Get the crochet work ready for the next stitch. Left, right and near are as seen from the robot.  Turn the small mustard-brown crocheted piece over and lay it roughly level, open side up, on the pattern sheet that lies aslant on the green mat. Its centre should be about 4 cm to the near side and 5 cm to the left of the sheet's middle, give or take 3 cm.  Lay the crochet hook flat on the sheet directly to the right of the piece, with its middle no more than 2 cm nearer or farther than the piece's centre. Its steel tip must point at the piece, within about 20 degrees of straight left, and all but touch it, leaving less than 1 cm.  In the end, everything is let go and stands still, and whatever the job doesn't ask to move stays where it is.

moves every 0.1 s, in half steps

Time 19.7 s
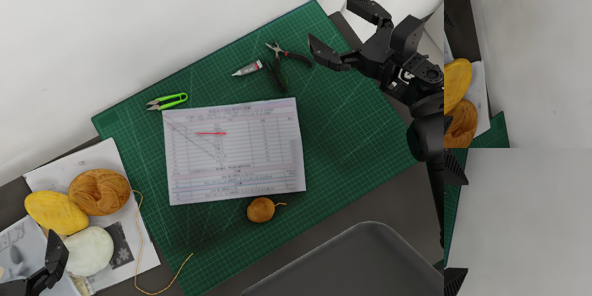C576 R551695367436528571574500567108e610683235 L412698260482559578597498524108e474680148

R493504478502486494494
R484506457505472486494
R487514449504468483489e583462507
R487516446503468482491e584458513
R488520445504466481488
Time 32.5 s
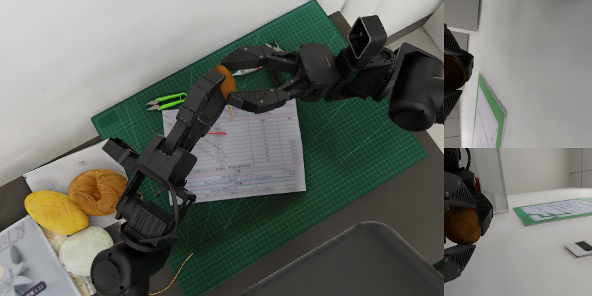C576 R501656313404480481478516596055e637647286 L503657317555482581478403493050e464690181

L501500498500500500460e486496500
R500500500500500500527 L503500500500500500460
R502500501500500500527
R500500500500500500524
R500500500500500500511
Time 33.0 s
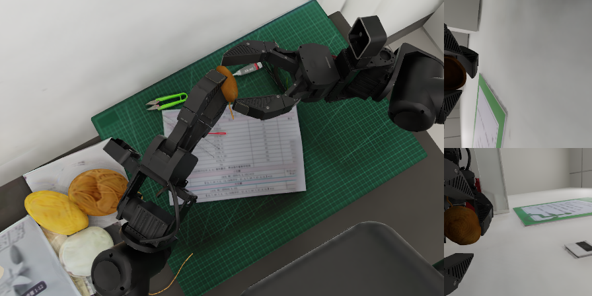C576 R501656313404480481478516596079e638646286 L504657316555482581478403493050e462689180

R512502504 Le484496501
R523506506 Le483496500
R544516514501502496479 L501508496503506510490
R561522518501504491479 L501516491507510517490
R567528520501504488484 L496524492508510520490
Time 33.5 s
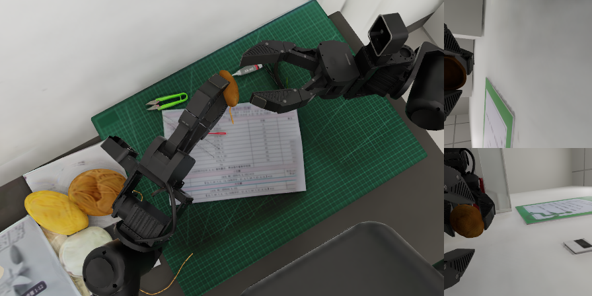C576 R511658316403483482480516597064e642638287 L505659315561483578485402491050e456688181

R544522511499502492493 L495516497505506513490
R538528515499504484500 L495518497505506513490
R550532523499506477500 L500522490509510519490
R554538524500506476500 L499526492509510521490
R553544523499506470500 L500528490510510524490
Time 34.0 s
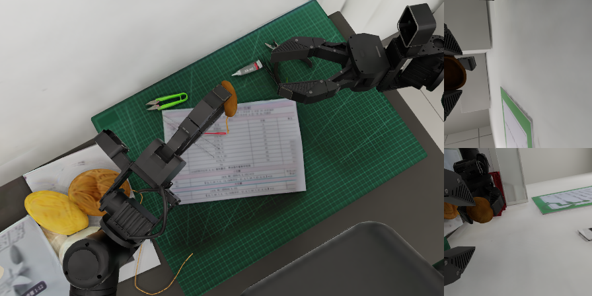C576 R524665321401499487487519597060e643618291 L505665312569488571500401484050e449685184

R553550525498508464500 L499532487510512527490
R536532515500506476500 L497522490506510519490
R536534515500506476500 L497522493508510520490
R546542525499508470500e468422517 L502530487512514525490
R535528520499506477500e474440513 L496522492506508519490
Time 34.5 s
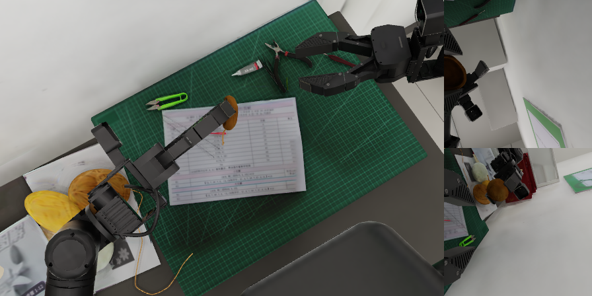C576 R534675328403523494499521598060e638597296 L506672309578498563518405475050e441681187

R536532515498506474500 L496520492506508519490
R547542524500510468500 L502528487512514525490
R534526521502506477500 L499520492509510519490
R535526520499506477500 L499520492509510519490
R545536527499510470500 L500530486512514525490
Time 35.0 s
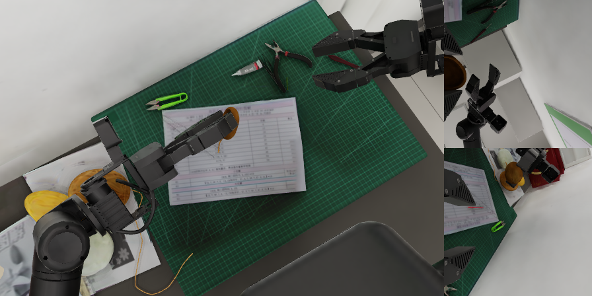C576 R545684333411546500511521597060e632586297 L506678306583509555533413464050e436678190

R534526521501506478500 L497520490506508519490
R535524520501506478500 L497518490506508519490
R548536526499510470500 L502528484512514525490
R535526520500506476500 L500518490509510519490e490492510
R534528517500506476500 L501518488509510519490e491492509
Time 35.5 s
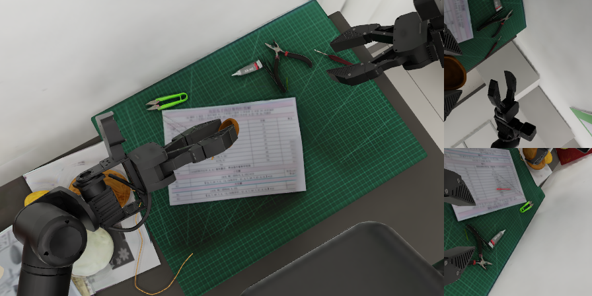C576 R555691339424565506522517596060e625577297 L506685303585522548545423455050e433674193

R546538525499508470500e480478501 L502524487513514524490
R533526519501504478500e487486501 L501516488507512517490
R531522525502506480500 L501518488509510519490
R544534531501510471500 L500528486512514525490
R534526521501506478500 L502516487507512517490
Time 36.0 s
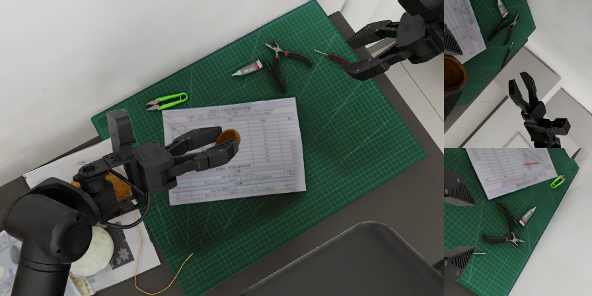C576 R565700345441580511532511594060e619572299 L507691301584534541553437443050e430671195

R532526520499504477500 L501516488509510519490
R548538526500508468500 L502528484512514525490
R531526522502506477500 L503518485509512519490
R533528519499506477500e479500512 L502518487509512519490
R546536528499508470500e470504518 L500528483512514525490
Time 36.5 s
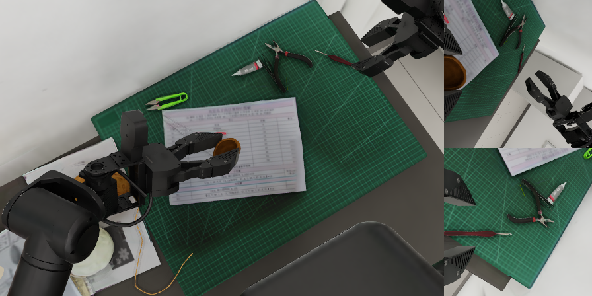C576 R576708350463592513540503592060e612571302 L507698298580548536558454433050e427668197

R530524524501506478500 L502516487507510517490
R509510509500502493500 L503518485509512519490
L501532481512516528490
L505534476512518531490
L505532476512520531490
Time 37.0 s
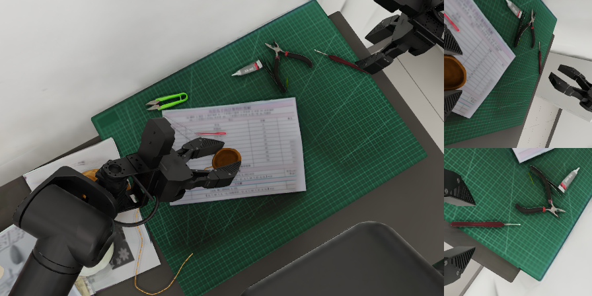C576 R578710352469594514541500591060e609571304 L507705294571563533558475422050e424665200

L503530478512518528490
L504526481508514523490
L503522482507512517490
L501512491505508511490
L501510488501506508490
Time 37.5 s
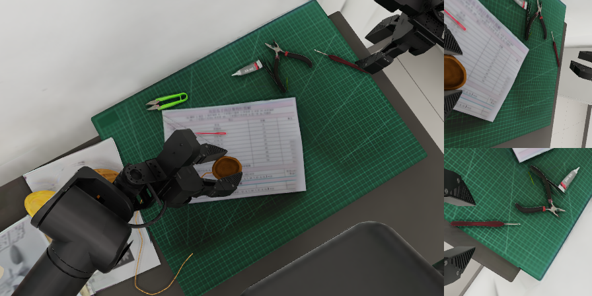C576 R578710352469594514542500591060e609571304 L507711292562572531553490416050e423663202

L500512490503506510490e500500500
L503512490505508511490
L506512487503508510490
L506512485503508510490
L503510490504508508490
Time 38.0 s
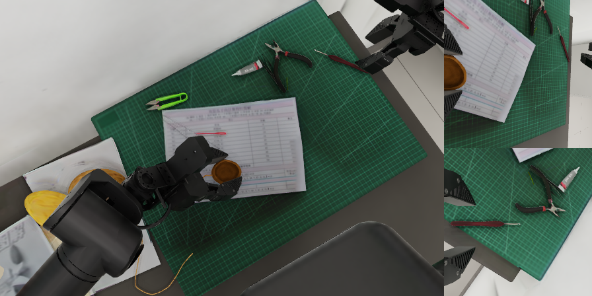C576 R578710352469594514542500591060e609571304 L507713290557576531550498413050e423663203

L501506491502504504490
L500502493
L498502496
L498502496
L499502494
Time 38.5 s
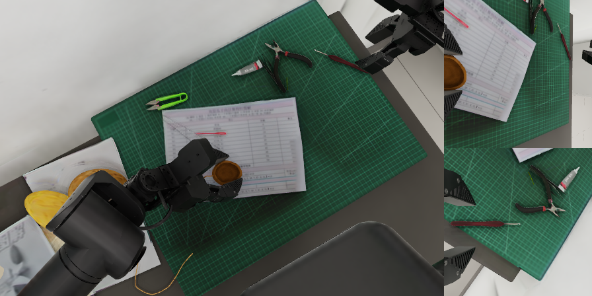C576 R578710352469594514542500591060e609571304 L507714290556577531549500413050e423662204

L498502496
L500500497
hold
hold
hold
R494516501500500500485 L502514501
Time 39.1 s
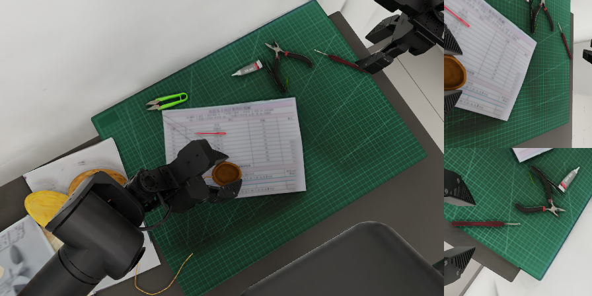C576 R578711352469594514542500591058e609572304 L507714289556577531548500412050e422662203

R486532502500500500485 L502528501
R479544502500498500488 L503530500
R478548504500498500495 L505524496
R482542502 L505518496
R486534500 L505516496
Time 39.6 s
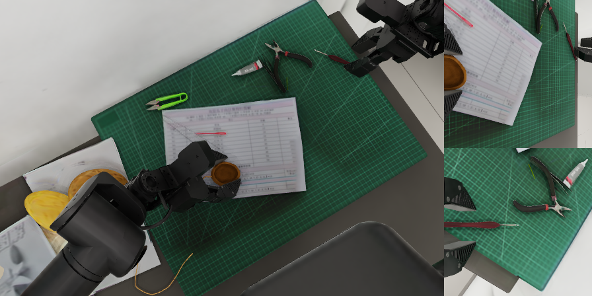C576 R575721353469594514541500591045e608580309 L507719290556577532548501413050e423663203

R489524502 L506512495
R490516500e508518506 L506510495
R492508501e509510501 L505506496498500499526
R494504501 L505506496498500499526
R496502502500500500460 L505504496498500499522
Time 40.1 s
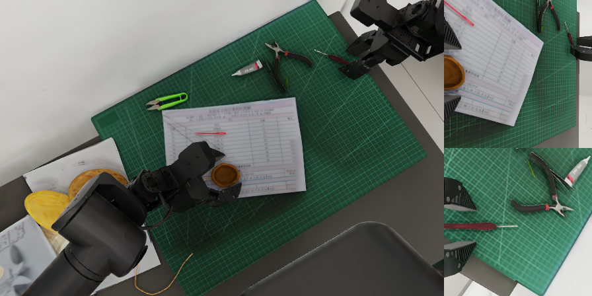C576 R573724354469594514542500591041e608583311 L507720290556577531548501413068e423663203

R497502500500500500460 L505504496498500499509
R497500500500500500464 L499492494
R498500496500500500483 L493482493
R501502496500500500493 L476460488
R500502497500498500493 L463446483
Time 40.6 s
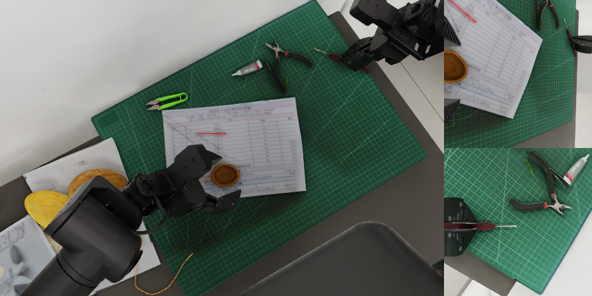C576 R573724354469594515542499591008e608583311 L505716287557577530548498412073e421661200

R501502496500498500493 L461444489
R501502496 L457450484
R501502496 L449454476
R500500497 L449458479
R500496497 L449462479
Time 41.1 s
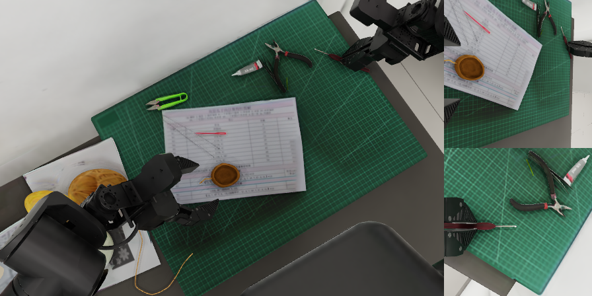C576 R573724354469594515541499591008e608583310 L494705280557577530548499412073e415652191

R500490497 L445462473e482464446
R500486497 L447466475e485464448
R489464492500496500493 L450470470
R483444483500490500493 L447470465
R480440486500488500493 L449474469
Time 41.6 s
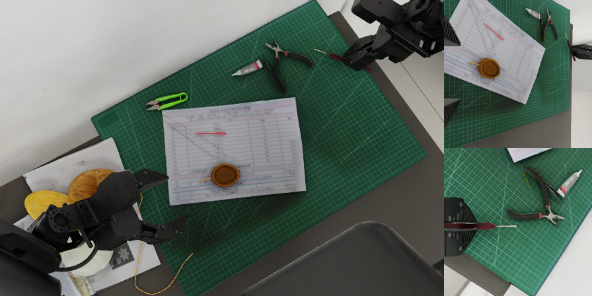C576 R571716351468594513538500593008e608577308 L480696273556577531548500412073e410640177

R474458474501482498493 L449474469
R462472461501476498493e497474483 L445472466
R460480457500476500493e499480487 L446474469
R452486456502474501493 L470488484
R451494448501470498493 L491498496
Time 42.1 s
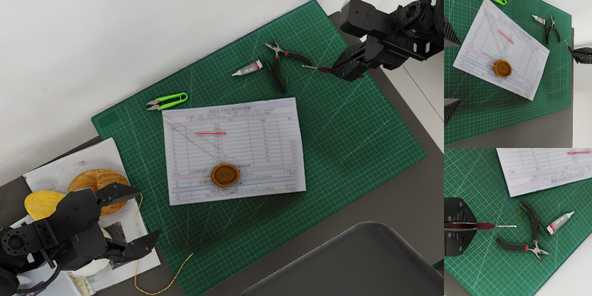C576 R563711341468594506517499599008e605571305 L470690266556577531549500413073e410628167

R461496458500476500493
R461500458498476499493
R455502449500470497493
R461500455501474498493e490500503
R464502455500476500493e493502503
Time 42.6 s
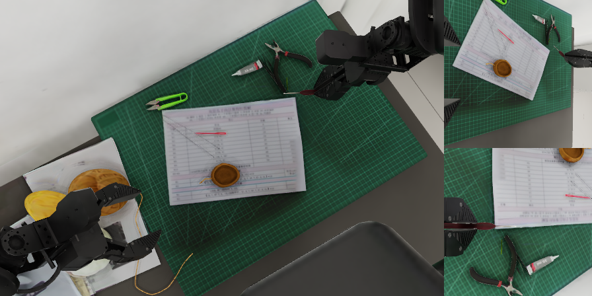C576 R553711330469595499494499600008e600570306 L470691266556577531549500413073e410628167

R455500449500472500493
R460500457498476499493
R461500455500474497493
R457502447501470498493
R462500456500476500493e484502506
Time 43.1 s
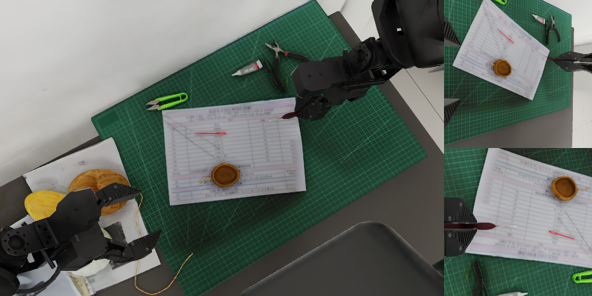C576 R543712319471595492471499596008e593569307 L470690266556577531548500413073e410628167

R466504459498476499493e485506507
R462504456500476497493
R464504455498476499493
R478504472500484500493
R485510480500490500493
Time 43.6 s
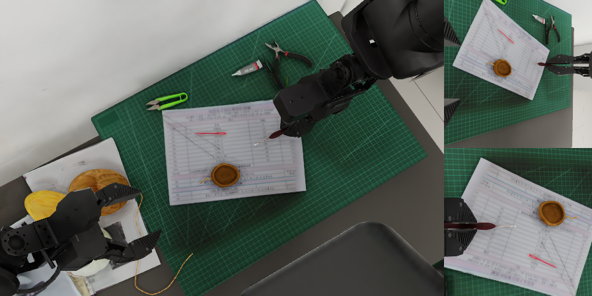C576 R535713310473595487456500590008e587571308 L470690266556577531548500413073e410628167

R485512480501490498493
R487512481500490497493
R489510485500490500493e493510507
R491508489500492500493e497510508
R491506489500494500493
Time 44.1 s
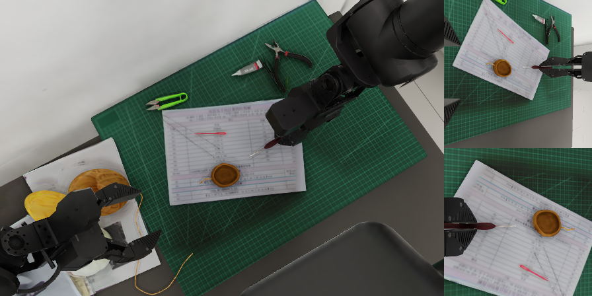C576 R533715307475596485450500586008e584573310 L470690266556577531548500413073e410628167

R490506490
R491508491500494500493
R493506493500494500493
R496504495
R497500498
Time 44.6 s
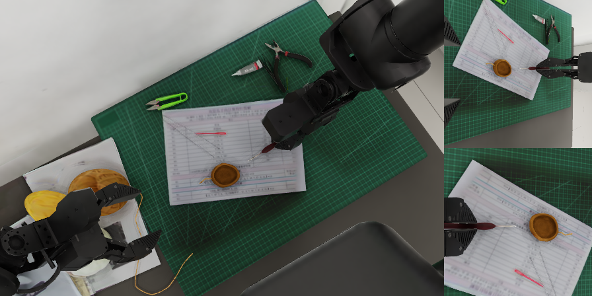C576 R532717305475596484447500585008e582574311 L470690266556577531548500413073e410628167

hold
hold
R490508497
R482518494
R487514494
R490512493
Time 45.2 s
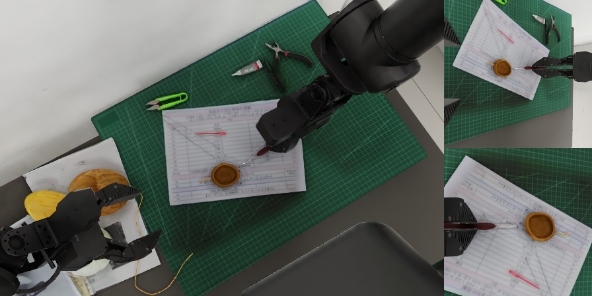C576 R529719304475596484447500584008e580576312 L470690266556577531548500413073e410628167

R488514496
R489514495
R494510498
R495508497
R492508494
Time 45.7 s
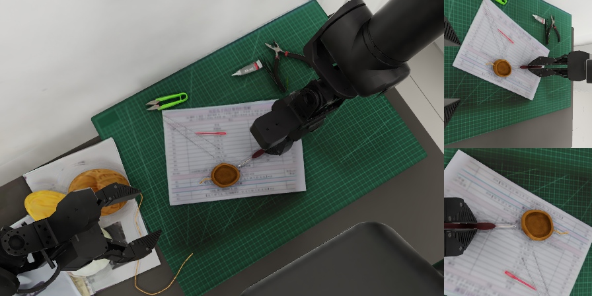C576 R527722303475596484447500585008e577579313 L470690266556577531548500413073e410628167

R490510493
R492508494
R493506495
R497502498
hold
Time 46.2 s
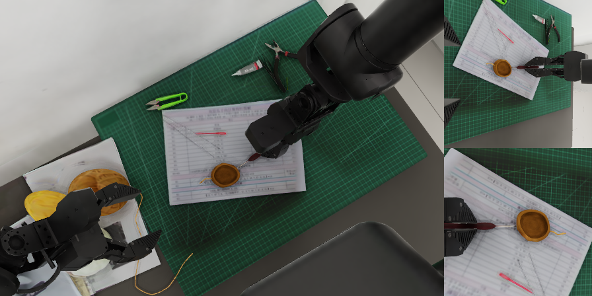C576 R525723302475596484446500584008e575580313 L470690266556577531548500413073e410628167

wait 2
R500500500500498500521
R500500500500498500521
R500500500500500500517
R500500500500500500507
R500492500
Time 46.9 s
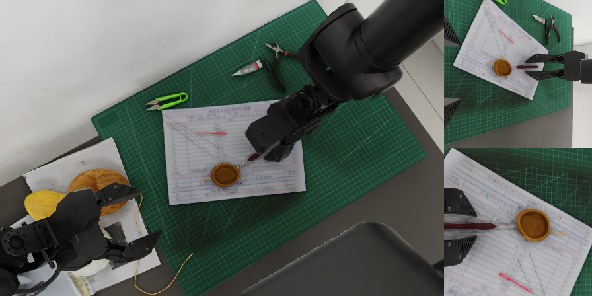C576 R525723302475596484446500584026e575580313 L470690266556577531548500413073e410628167

R500484500
R513448509
R526418518
R537410534
R544414538e594444454
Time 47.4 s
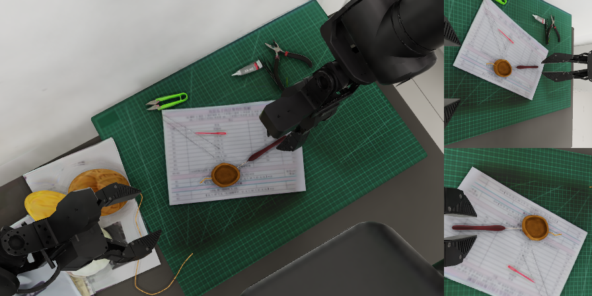C576 R532708305476596483445501584027e586568306 L470690266556577531548500413073e410628167

R552418541e599454450
R552418541
R529450528
R507482515
hold
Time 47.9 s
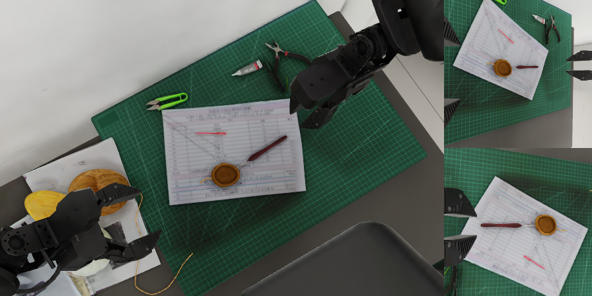C576 R540696312476596484446500584027e600561298 L470690266556577531548500413073e410628167

hold
hold
hold
hold
hold
